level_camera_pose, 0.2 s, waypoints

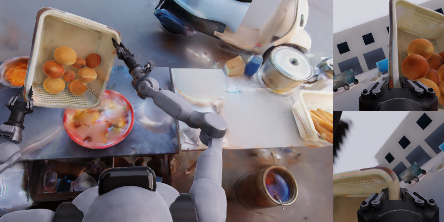R -136 744 797, -60 -19 77, 55 60 58, 24. L -469 805 527, 2 -9 100, 95 32 1, 23. Camera 1096, 14 86 49, 99 -16 0
R466686449440481577555560558024 L383701382502491600595532501023

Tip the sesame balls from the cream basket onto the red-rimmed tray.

R466686448440474576553557562000 L383704381501485599594535504000
